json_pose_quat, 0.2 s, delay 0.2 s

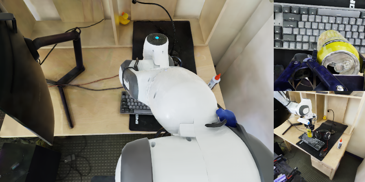R 573 24 152, -2 0 -100, 0 100 0, 66. Camera 167 87 936, 45 0 -89, 0 -100 0
{"arm": {"position": [0.573, 0.024, 0.152], "rotation": [0.011, 0.000, -1.000, 0.001], "gripper": 0.066}}

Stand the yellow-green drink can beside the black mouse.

{"arm": {"position": [0.556, -0.034, 0.158], "rotation": [0.002, 0.002, -1.000, 0.000]}}
